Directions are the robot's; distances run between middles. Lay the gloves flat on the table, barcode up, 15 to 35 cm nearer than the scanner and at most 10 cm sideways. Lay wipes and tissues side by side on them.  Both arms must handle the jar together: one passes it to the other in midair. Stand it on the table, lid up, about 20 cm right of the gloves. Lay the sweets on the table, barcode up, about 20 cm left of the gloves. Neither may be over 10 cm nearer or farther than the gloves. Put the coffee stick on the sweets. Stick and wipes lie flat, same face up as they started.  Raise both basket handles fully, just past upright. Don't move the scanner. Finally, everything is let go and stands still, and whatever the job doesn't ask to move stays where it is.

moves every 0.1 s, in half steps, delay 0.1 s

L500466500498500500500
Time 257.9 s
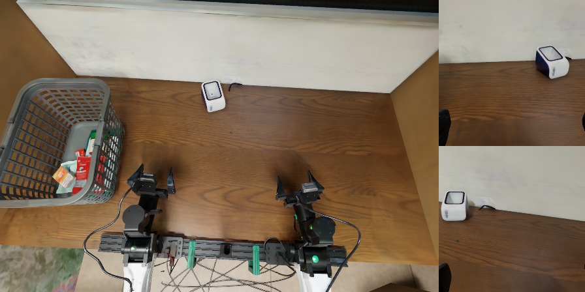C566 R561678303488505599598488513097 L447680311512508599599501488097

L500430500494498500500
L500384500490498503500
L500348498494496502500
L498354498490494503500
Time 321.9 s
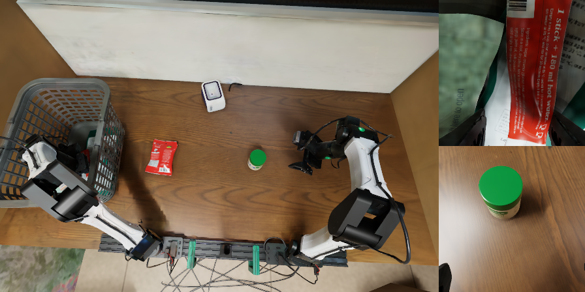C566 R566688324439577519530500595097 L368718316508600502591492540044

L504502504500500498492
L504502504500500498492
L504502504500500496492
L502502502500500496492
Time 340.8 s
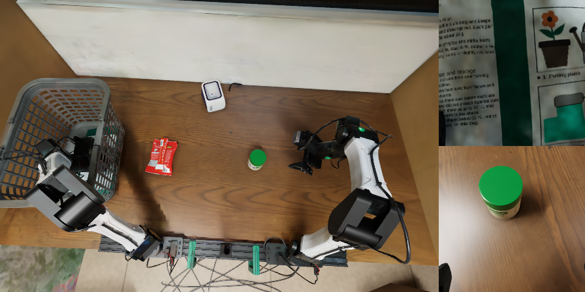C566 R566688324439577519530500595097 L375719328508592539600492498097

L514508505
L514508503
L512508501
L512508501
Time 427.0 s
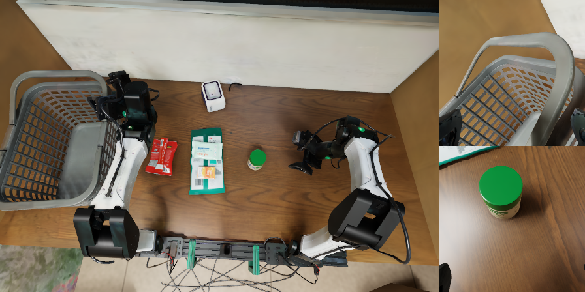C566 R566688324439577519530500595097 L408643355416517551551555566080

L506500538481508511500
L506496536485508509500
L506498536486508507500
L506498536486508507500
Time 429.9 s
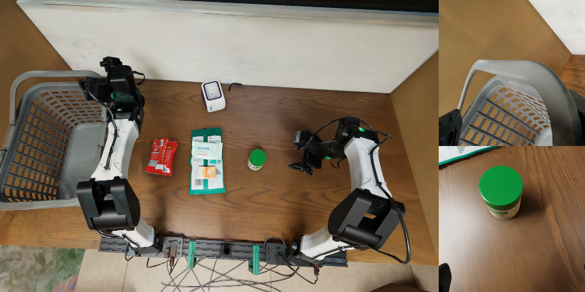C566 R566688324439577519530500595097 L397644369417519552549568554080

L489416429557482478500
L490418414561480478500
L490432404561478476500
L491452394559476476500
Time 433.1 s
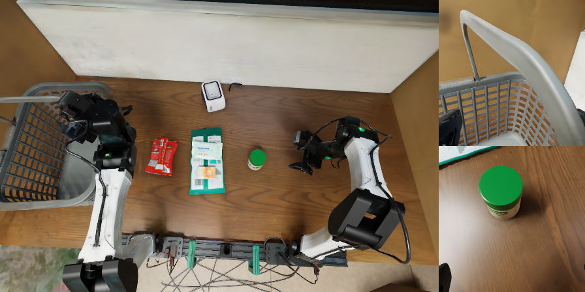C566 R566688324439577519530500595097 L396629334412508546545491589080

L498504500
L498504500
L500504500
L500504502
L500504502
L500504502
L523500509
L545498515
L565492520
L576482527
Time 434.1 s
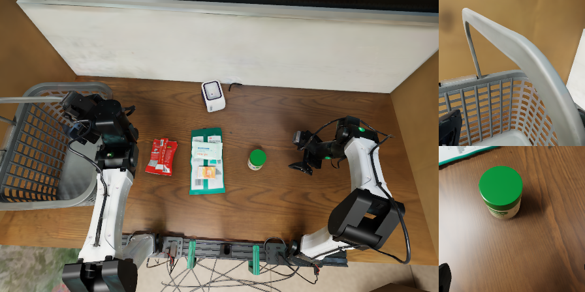C566 R566688324439577519530500595097 L398631334411509544544495590080

L580458529514502499500
L582438529524502496500
L572436499528504494500
L562442472530504494500
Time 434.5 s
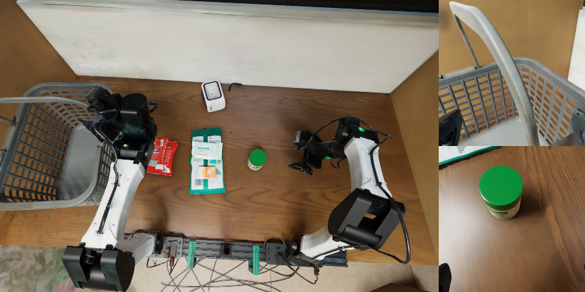C566 R566688324439577519530500595097 L409634337410511542543506590080

L548444443532504492500
L541442423534504492500
L530452438534504492500
L507468451530512492500
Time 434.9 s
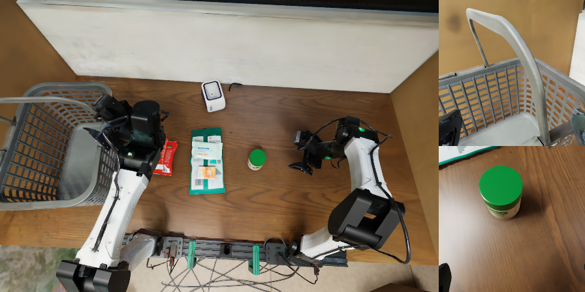C566 R566688324439577519530500595097 L415630327410509542542504591080

L485484459520522493500
L462488466512534497500
L449484479508542499500
L472484506502542502500
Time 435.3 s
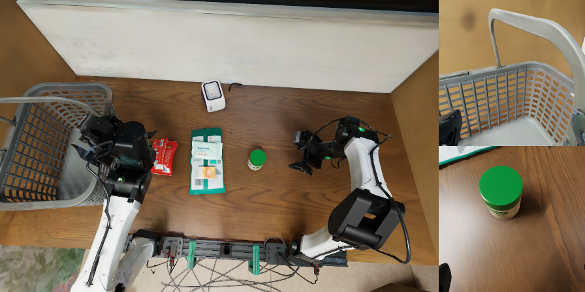C566 R566688324439577519530500595097 L410630318410507543542496590080

L483488523502550502500
L478488526504552502500
L471484518508554501500
L477474520512558503500
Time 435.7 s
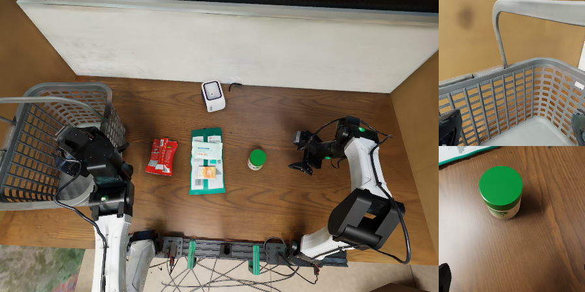C566 R566688324439577519530500595097 L395634312414510550550501586080

L484474525512560503500
L488474527510562505500
L492472527510564505500
L495470522511564507500
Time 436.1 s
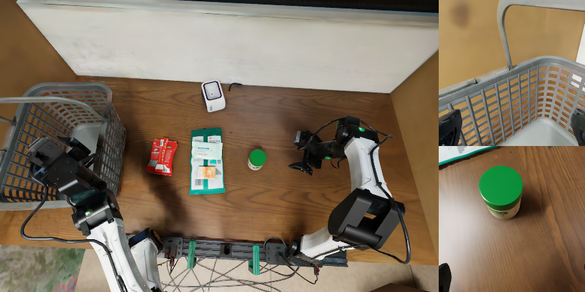C566 R566688324439577519530500595097 L383637308420511560560501580080

L495470512511558507500
L492476507508552505500
L492476505508546505500
L494472496509540507500
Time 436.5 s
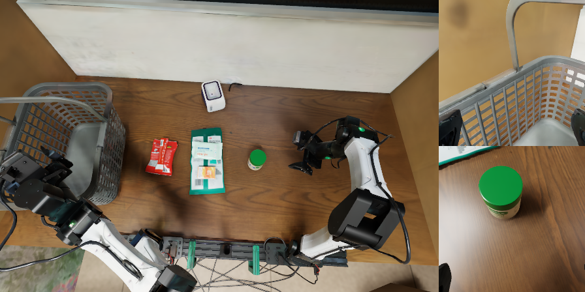C566 R566688324439577519530500595097 L374638303427511568568500573080

L493470486509536507500
L489470479509534507500
L502468494509532507500
L507470489509532507500
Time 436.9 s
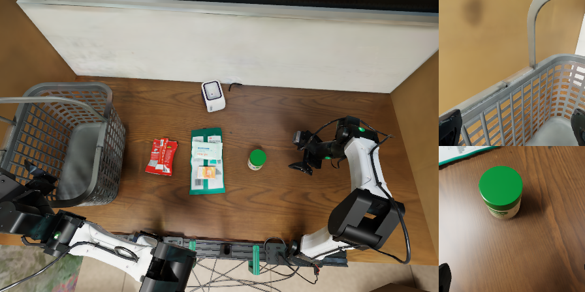C566 R566688324439577519530500595097 L365640293430511571571499570080

L507466478509530509500
L500472464507526510500
L509480461505528508500
L521484461505528510500
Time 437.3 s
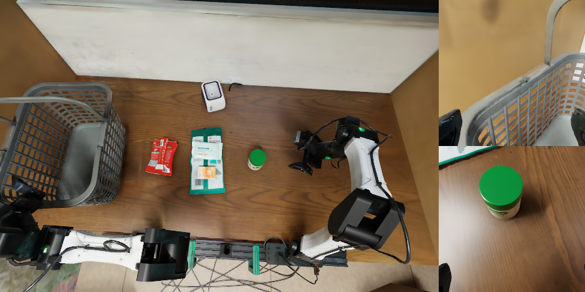C566 R566688324439577519530500595097 L360641282431510572572497569080

L529486458505528510500
L537492459503528508500
L541496459503528508500
L546496461503530510500
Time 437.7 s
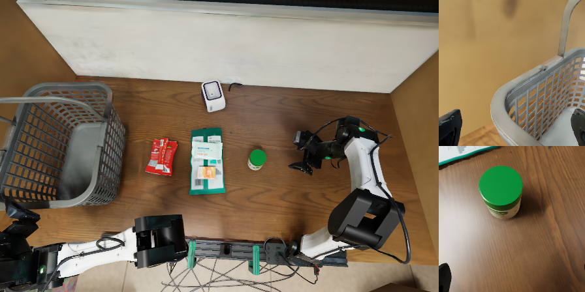C566 R566688324439577519530500595097 L360643268430508571571496570080

L541492481503530510500
L539504489501530510500
L539516487499528510500
L533522486499524510500
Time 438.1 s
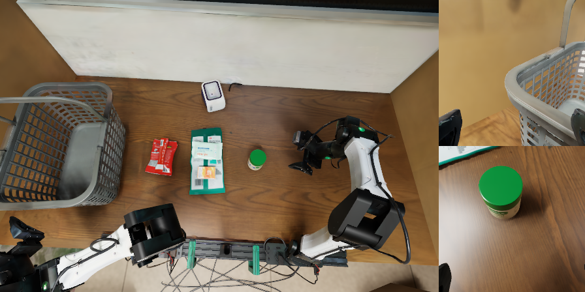C566 R566688324439577519530500595097 L363648258432507573573495568080

L528522506499524510500
L524518522499524512500
L518512529499522512500
L514508527501520508500
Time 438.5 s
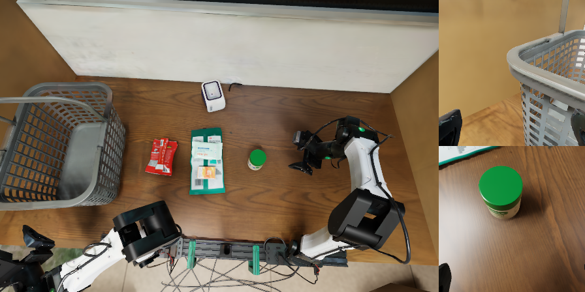C566 R566688324439577519530500595097 L365656255434507575575496567080

L512504525502518506500
L512498525501518508500
L512496525502518504500
L512494525502518504500
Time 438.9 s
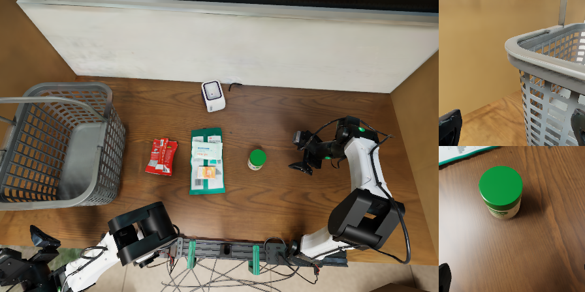C566 R566688324439577519530500595097 L365661255434507575575498566080

L510492525502518506500
L510492525500518506500
L510488523502516504500
L510482523502516506500
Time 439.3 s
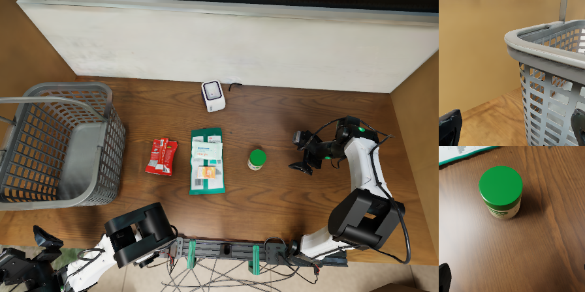C566 R566688324439577519530500595097 L365664255434507575575497566080

L510478523502516506500
L510480523504516502500
L510478523502518502500
L510478523502518502500
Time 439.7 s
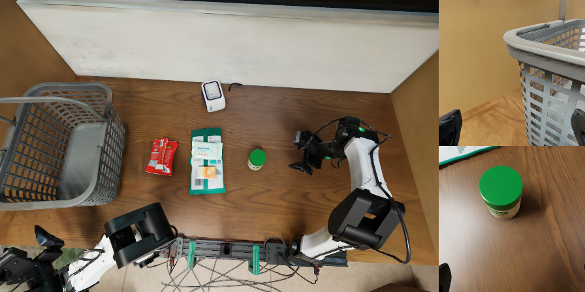C566 R566688324439577519530500595097 L366664256434507575575498566080

L505474520500516506500
L503472512499510508500
L500476506498506506500
L498484502
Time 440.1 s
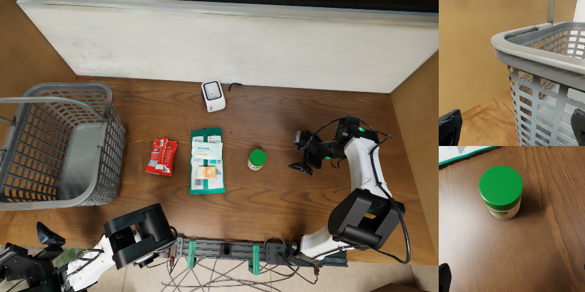C566 R566688324439577519530500595097 L367663258439505579579498561080

L498490502
L500498500
hold
hold
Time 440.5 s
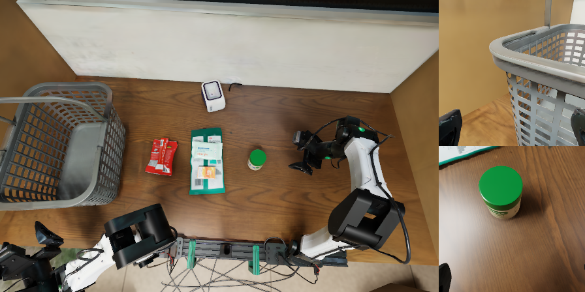C566 R566688324439577519530500595097 L367661259440505580580499560080

hold
hold
L501500518500500502460
L501502538500500502460
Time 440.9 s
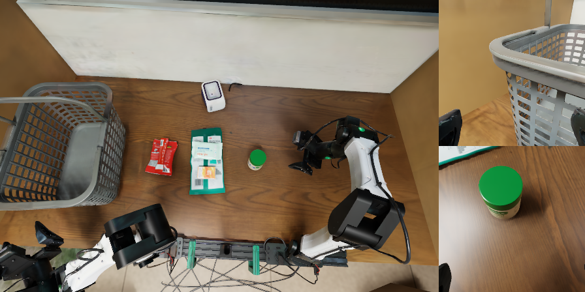C566 R566688324439577519530500595097 L367661259440505580580499560070

L503508548502500496460
L503522542505496490460
L500524532503492492472
L497526516503490492500
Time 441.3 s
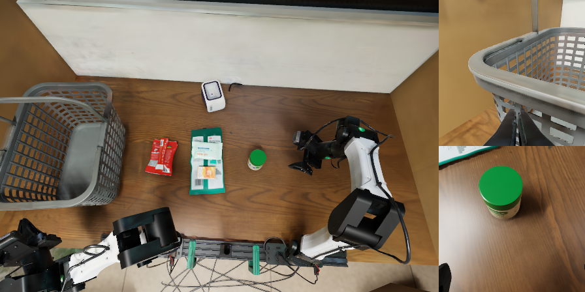C566 R566688324439577519530500595097 L367659267444504583583502556002

L497522512501490492500
L499522512502492494500
L501522514502494494500
L501524514502494494500
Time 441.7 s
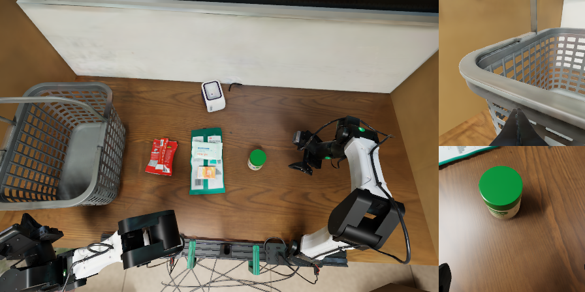C566 R566688324439577519530500595097 L367659270443504582582501557000

L501522514502494496500
L501522514502494496500
L501522510502494494500
L503522508502496494500
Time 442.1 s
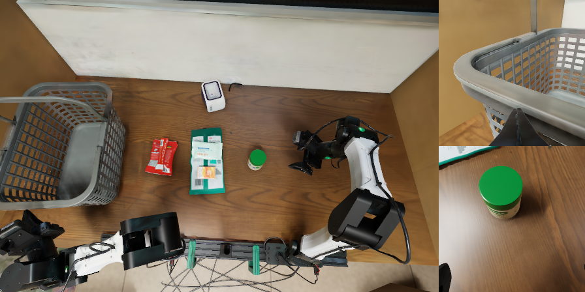C566 R566688324439577519530500595097 L367660272442504581582501558000

L506522506
L506522506
L506522506
L506522506
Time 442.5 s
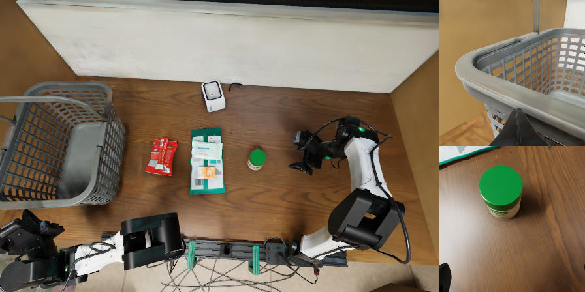C566 R566688324439577519530500595097 L367660272441504581581500559000

L506516504
L502506498
hold
hold
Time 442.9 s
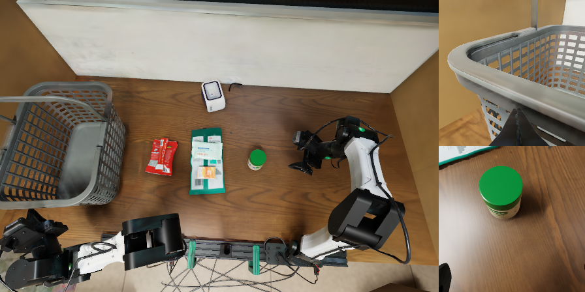C566 R566688324439577519530500595097 L368662273442505581581498558000

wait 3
L498498500
L496494502
L496490502
L496484504
L496478504
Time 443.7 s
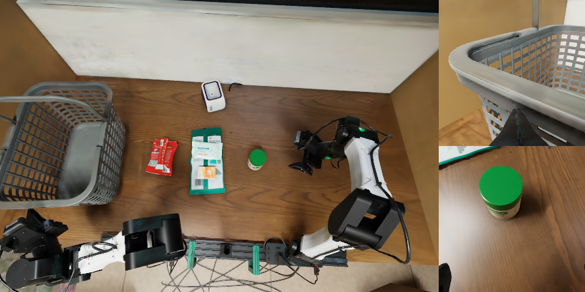C566 R566688324439577519530500595097 L367662273441505581581498559000

L494468504
L494452506496502504500
L495438508494502504500
L495420512488504507500
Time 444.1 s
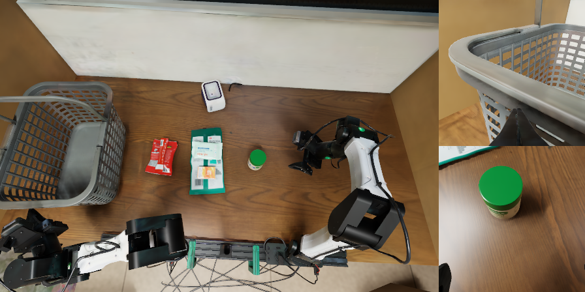C566 R566688324439577519530500595097 L367662273440508580579492560000

L497410516483506509500
L499404522477508514500
L502404524475508516500
L500404526471508512500
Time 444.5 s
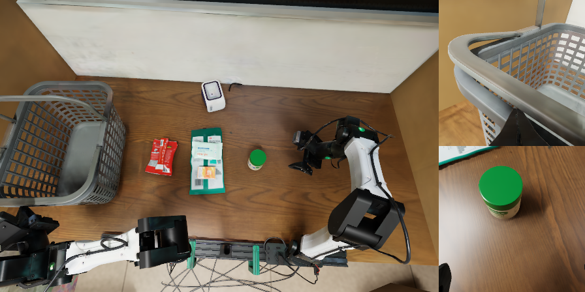C566 R566688324439577519530500595097 L367656275442517579578486561000

L496408526468506508500
L490408533468506508500
L486414535470504508500
L487418541472502504500
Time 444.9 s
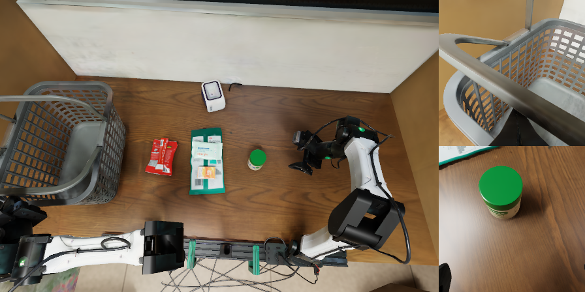C566 R566688324439577519530500595097 L368642281446532578580491559000

L487422543476500502500
L485426547480500503500
L485432549482498501500
L486438555488496503500
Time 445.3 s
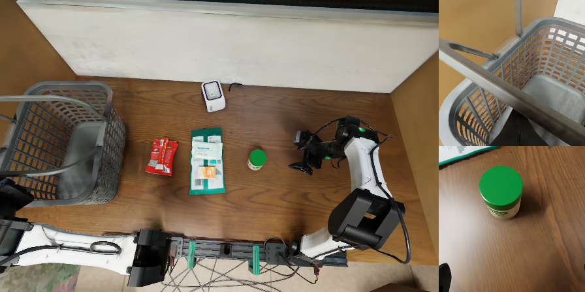C566 R566688324439577519530500595097 L368632289450543575582496557000

L486442559494496502500
L488450563500494504500
L488456565506494504500
L489462569510494505500
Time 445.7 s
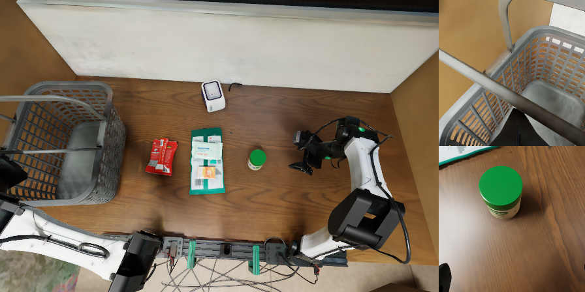C566 R566688324439577519530500595097 L368625298450546573582499557000

L489466569513494507500
L489474547508494503500
L489486539508494501500
L487492541506494502500
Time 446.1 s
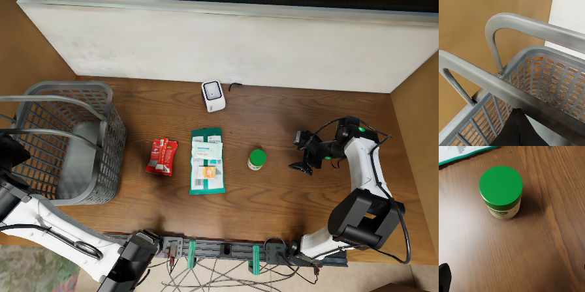C566 R566688324439577519530500595097 L367620310447539575582501557000

L491496545506498502500
L492508531
L490512527
L490514527502498496500
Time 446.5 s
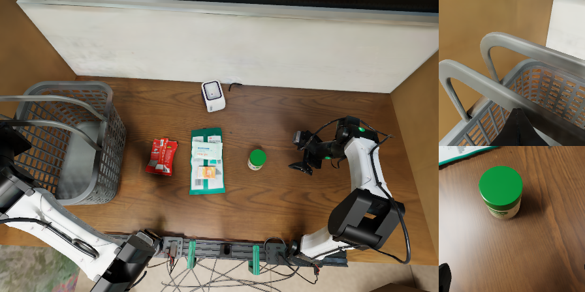C566 R566688324439577519530500595097 L367618315445535576581501558000

L490514531
L492514527500500498500
L492516527
L492516527500500498500
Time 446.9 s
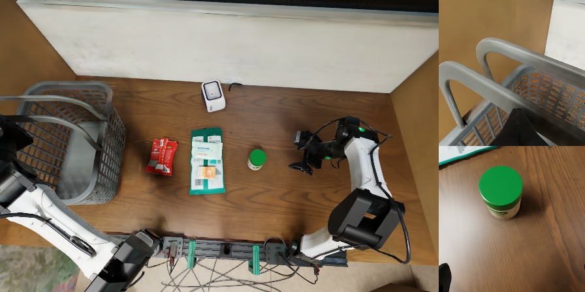C566 R566688324439577519530500595097 L367617318444533576581500559000

L492516527
L493518520
L493516514
L493516513
